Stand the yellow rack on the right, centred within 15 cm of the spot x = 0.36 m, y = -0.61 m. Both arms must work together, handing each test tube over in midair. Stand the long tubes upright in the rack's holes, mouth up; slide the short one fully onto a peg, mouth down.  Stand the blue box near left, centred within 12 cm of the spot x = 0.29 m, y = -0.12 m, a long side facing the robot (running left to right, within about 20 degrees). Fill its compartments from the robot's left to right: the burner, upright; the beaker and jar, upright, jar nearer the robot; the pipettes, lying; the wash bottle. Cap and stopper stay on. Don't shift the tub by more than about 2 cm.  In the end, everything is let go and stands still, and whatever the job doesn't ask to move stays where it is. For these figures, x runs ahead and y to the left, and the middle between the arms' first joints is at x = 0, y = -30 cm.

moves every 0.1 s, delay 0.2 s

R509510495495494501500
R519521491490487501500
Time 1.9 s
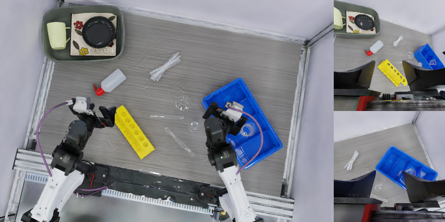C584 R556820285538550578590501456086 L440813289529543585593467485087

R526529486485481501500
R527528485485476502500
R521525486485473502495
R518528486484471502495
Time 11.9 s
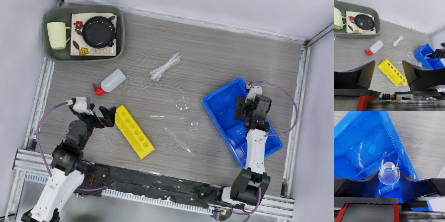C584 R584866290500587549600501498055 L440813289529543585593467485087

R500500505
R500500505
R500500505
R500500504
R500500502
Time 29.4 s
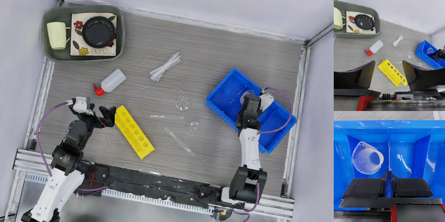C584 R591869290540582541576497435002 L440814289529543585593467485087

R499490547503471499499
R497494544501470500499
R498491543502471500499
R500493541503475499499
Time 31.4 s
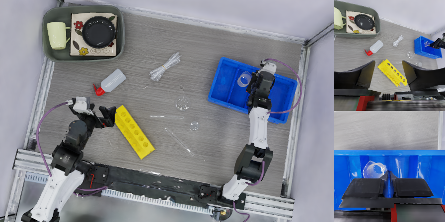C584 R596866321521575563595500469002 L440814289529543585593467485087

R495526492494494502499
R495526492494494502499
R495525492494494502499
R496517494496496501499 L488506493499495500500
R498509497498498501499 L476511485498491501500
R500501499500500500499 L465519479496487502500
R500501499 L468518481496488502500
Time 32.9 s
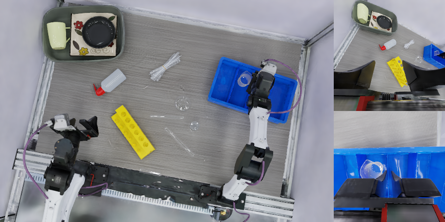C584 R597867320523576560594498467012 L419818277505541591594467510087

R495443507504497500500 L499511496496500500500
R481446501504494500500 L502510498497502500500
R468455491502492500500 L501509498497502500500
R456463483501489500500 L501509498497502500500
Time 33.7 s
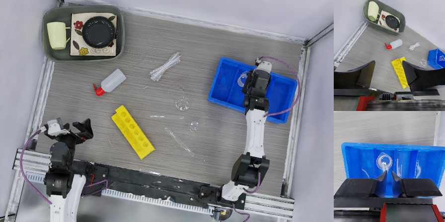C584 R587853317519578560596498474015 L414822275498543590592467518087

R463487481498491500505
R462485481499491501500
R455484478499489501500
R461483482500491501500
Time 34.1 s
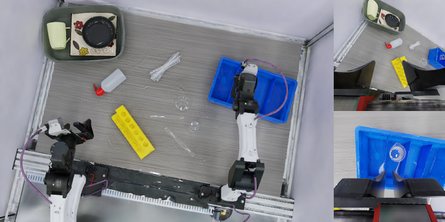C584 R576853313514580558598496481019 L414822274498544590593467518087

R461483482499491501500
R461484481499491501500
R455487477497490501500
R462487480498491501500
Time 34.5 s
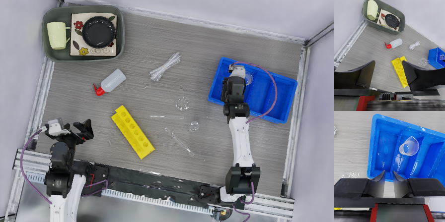C584 R564852308510582557599495490022 L414822274498543590593467517087

R462486480498491501508
R463487479498492501508
R457488475497491501505
R463488478498492502500
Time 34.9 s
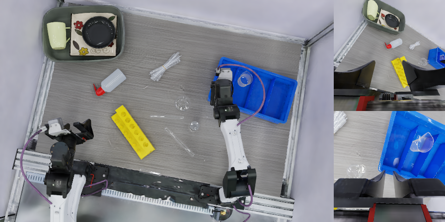C584 R553852304506583555600494498027 L414822274498543590593467517087

R464488478498492502500
R465487477498492502500
R459488475497491501500
R464487478498491501500
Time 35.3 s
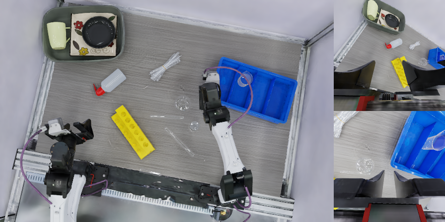C584 R542852300502585553600494506030 L414822274498543590593467517087

R464487478498492502508
R465485479498492502508
R459484478498491502506
R464483482499492502500
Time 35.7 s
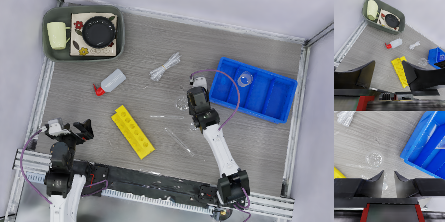C584 R531852294498587549599494514034 L414822274498543590593467517087

R463481484499492502500
R464483484498492502500
R457485481497491501500
R464490483497492501500
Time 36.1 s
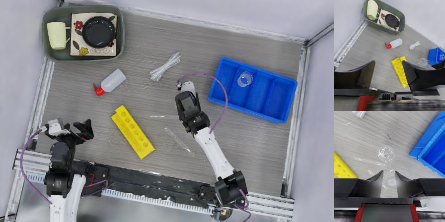C584 R520851289494588547597494522037 L414822274498543590593467517087

R464494481495492500508
R466494481495492500508
R459491480495491501506
R465491482496492501500
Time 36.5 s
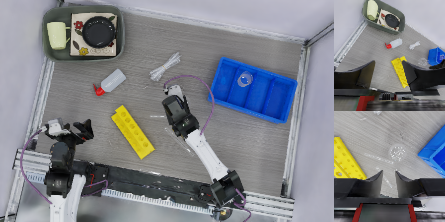C584 R509850285491589544595495530041 L414822274498543590593467517087

R465492480495492501505
R465492479495492501505
R458492477494490501500
R465493479495491501500
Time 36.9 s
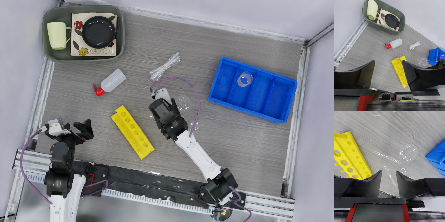C584 R499849281488590541593495537047 L414822274498543590593467517087

R465493479495491500500
R465492478494491501500
R459491477494490501500
R465492478495491501500
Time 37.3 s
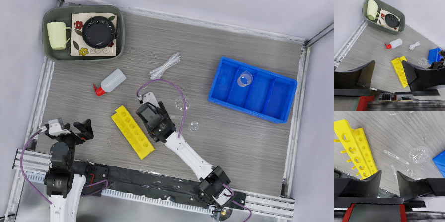C584 R488849277486592538590495544048 L414822274498543590593467517087

R471493478494492501508
R476493481494493501508
R477491484495494502506
R477492483495493502500
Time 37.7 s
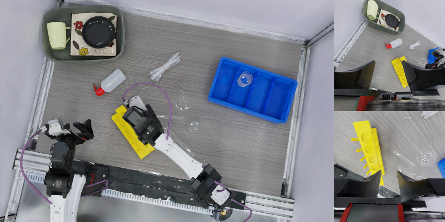C584 R477849273484592535586495551053 L414822274498543590593467517087

R481493482495494502500
R483493483495494502500
R486493484495495502500
R486493485495495502500
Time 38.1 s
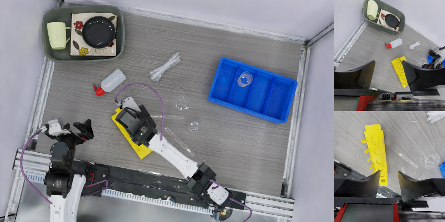C584 R472848272483592534584495554056 L414822274498543590593467517087

R486493485495495503500
R486493485495495503500
R488493485496495503500
R490492487496496502500
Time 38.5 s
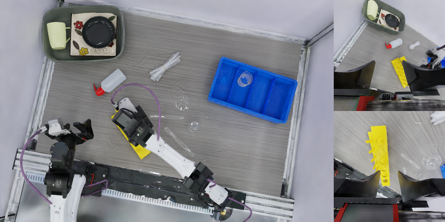C584 R469848271483593533583496555056 L414822274498543590593467517087

R493492488496496502500
R494493489496497502500
R496494488496497502500
R496494488496497502500
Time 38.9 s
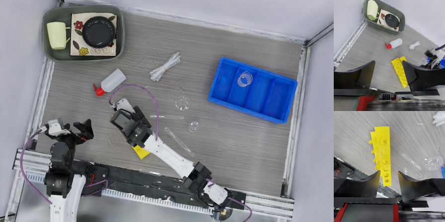C584 R467848271482593533583496556056 L414822274498543590593467517087

R495493490497497502500
R496494493498497502500
R498496496
hold
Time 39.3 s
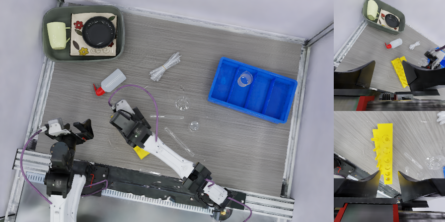C584 R466847268481593530582499558056 L414822274498543590593467517087

hold
hold
R502499501
R502499501
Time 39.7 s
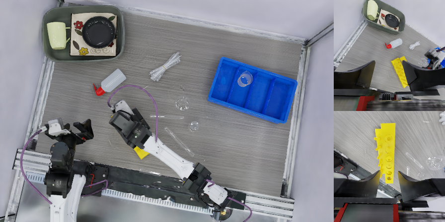C584 R466847268479594529581500558056 L414822274498543590593467517087

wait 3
R496508504502500502500
R491517507503500503500
R492524507503501503500
R491520509504501504500
R492515508504501504500
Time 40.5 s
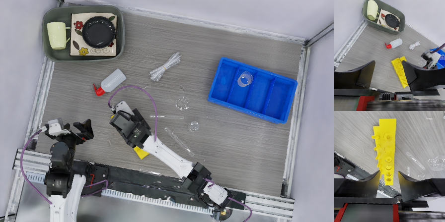C584 R466852267481594527581499559056 L414822274498543590593467517087

R492509508504501504500
R492503508504501504500
R493502508504501503500
R495502507503501503500
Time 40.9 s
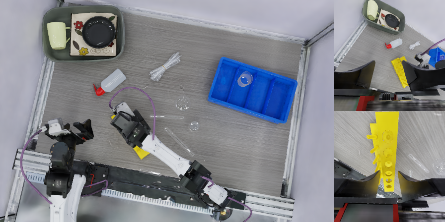C584 R466859267481594527581499559056 L414822274498543590593467517087

R496505506502501502500
R497507505
R497507506
R497508506
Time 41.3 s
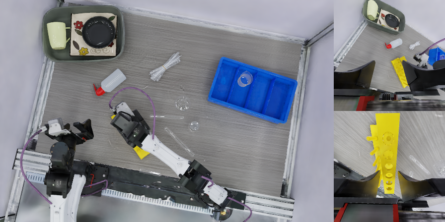C584 R466860268481594528581499559056 L414822274498543590593467517087

R497505506
R496501506
R497500506
R497500506
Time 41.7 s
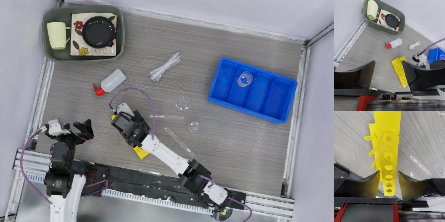C584 R466862267481594528581499559056 L414822274498543590593467517087

R498500505
R498499506
R498499505
R498499503
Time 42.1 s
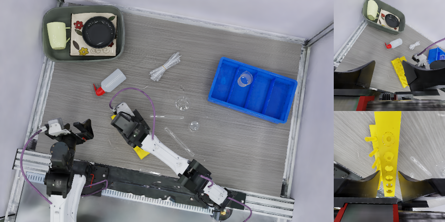C584 R465863268480594528581500559056 L414822274498543590593467517087

R499499502
hold
hold
hold
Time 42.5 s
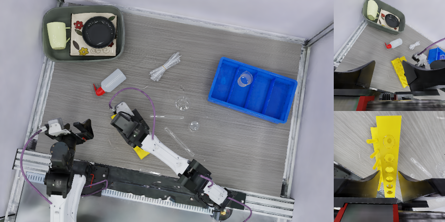C584 R464862268479593529581500559056 L414822274498543590593467517087

hold
R501500500500500499460
R501500500500500499460
R501500500500500499460
R501500500500500499463
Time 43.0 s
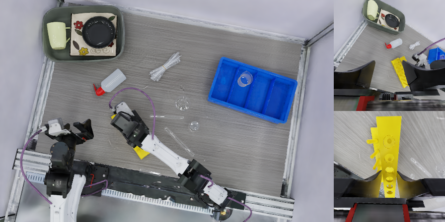C584 R464862268479593529581500558042 L414822274498543590593467517087

R501500500500500499463
R501500500500500499463
R502487499
R504474498499499498490
R516461498499498499490
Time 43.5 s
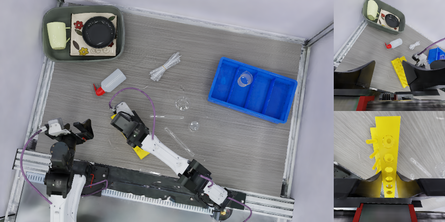C584 R464862269479593529581500558038 L414822274498543590593467517087

R525454499500497500490
R538462494500497500490
R546462493499497500490
R548465491499497502490
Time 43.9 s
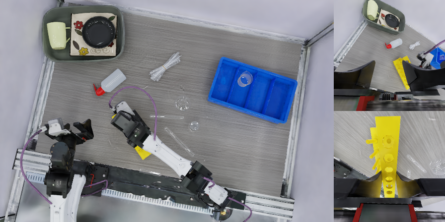C584 R468855268481594529580498559038 L414822274498543590593467517087

R532475492499496502490
R530481491498496502490
R530484490498495501490
R537483488497495501490
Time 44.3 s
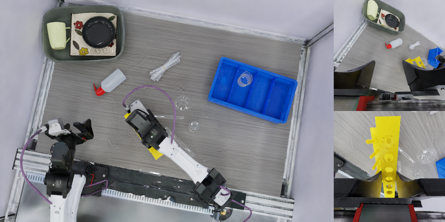C584 R481846268482593530581497559038 L414822274498543590593467517087

R530483491498496502490
R530479492499496503490
R531480491498495503490
R537482488497495502490
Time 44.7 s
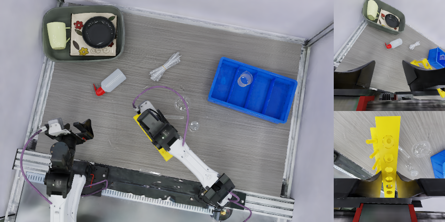C584 R492841267482594530580496560038 L414822274498543590593467517087

R543482488497495502490
R544482487498494502490
R542483487498493502490
R541486487497492502490
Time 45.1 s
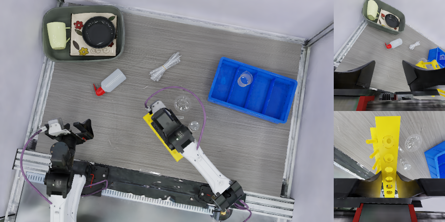C584 R504835266481594529579496561038 L414822274498543590593467517087

R541489487497492502490
R541492487497491502490
R541493486497491503490
R540493487497490503490
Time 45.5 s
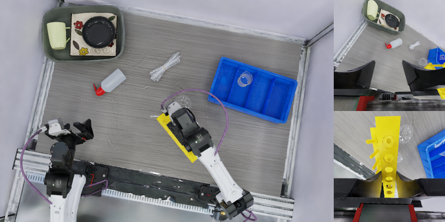C584 R518830265481594529578496563038 L414822274498543590593467517087

R539495487497490503490
R539498487497488503490
R538500486497486503490
R537501487497485504490
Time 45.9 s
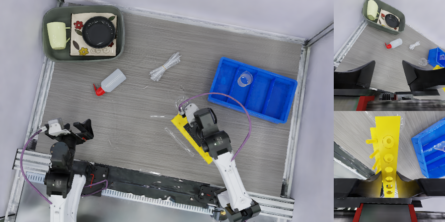C584 R534827263480594529576496565038 L414822274498543590593467517087

R536501489499485504490
R536503491499486504490
R535505492500487504490
R534507494501488504490
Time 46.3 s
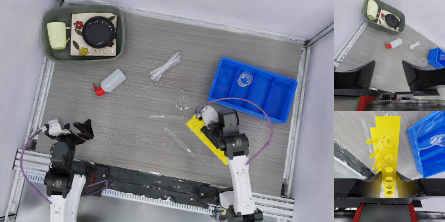C584 R547827262480594527572496569038 L414822274498543590593467517087

R533511496501489504490
R533512498502490504490
R520509499502491505490
R517515501502492505490
